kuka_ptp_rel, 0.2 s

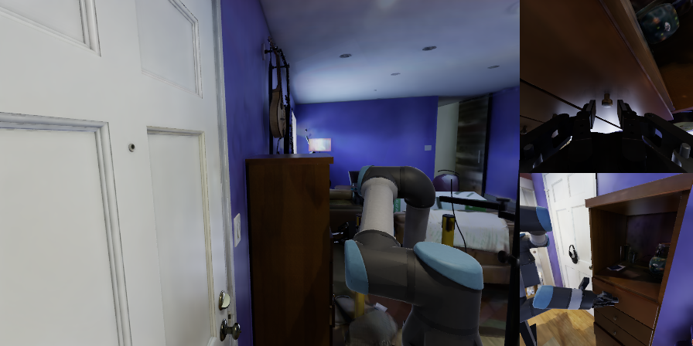R joints -271 -20 81 -190 -28 -109, 746 340 -53, 31 88 -36, 55 14 82, 29. Camera -618 133 478, 90 43 -12, 43 -90 -3

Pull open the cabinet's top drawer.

PTP_REL {A1 0.07, A2 0.05, A3 -0.05, A4 -0.10, A5 -0.01, A6 0.11}
GRIP(23.1)
